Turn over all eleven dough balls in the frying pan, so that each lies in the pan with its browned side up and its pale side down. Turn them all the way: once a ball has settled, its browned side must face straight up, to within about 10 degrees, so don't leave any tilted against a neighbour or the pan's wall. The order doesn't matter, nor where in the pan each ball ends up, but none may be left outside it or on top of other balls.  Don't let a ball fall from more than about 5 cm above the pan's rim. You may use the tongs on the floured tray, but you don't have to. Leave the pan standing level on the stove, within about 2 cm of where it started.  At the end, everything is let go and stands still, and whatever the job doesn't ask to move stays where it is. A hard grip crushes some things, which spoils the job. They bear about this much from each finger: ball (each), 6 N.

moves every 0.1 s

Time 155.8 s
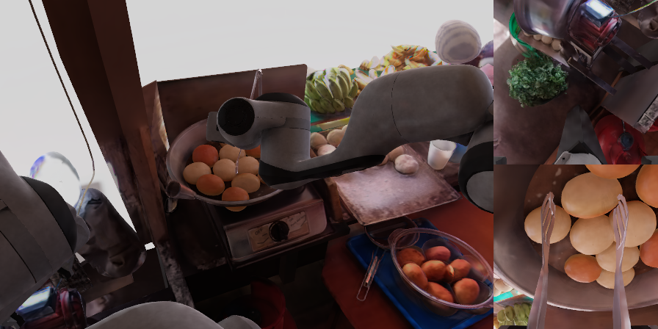C542 R505668462511571569401502514056e594594365 L425647338501600500549500587078e520604265

R493499505
R497498501
R499497498
R502497497
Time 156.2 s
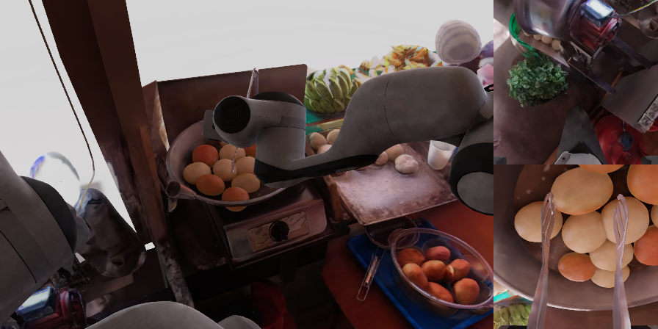C542 R503669464510572569401500515056e592596366 L425647338501600500549500587078e520604265

R503498498
R503498498
R504498498
R503498498
R503498498
R503498498
R503499498
R504499498
R504500498
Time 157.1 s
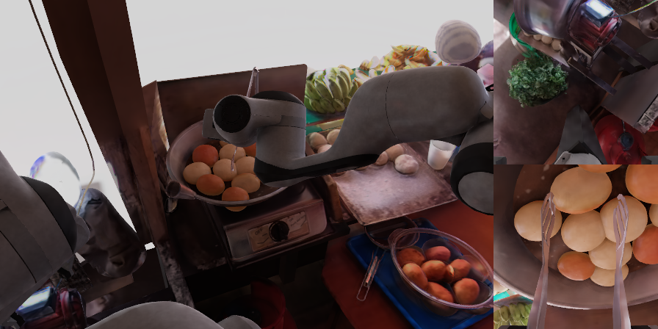C542 R503668463510572569401500514056e592596366 L425647338501600500549500587078e520604265

R503501498
R503501498
R502501499
hold
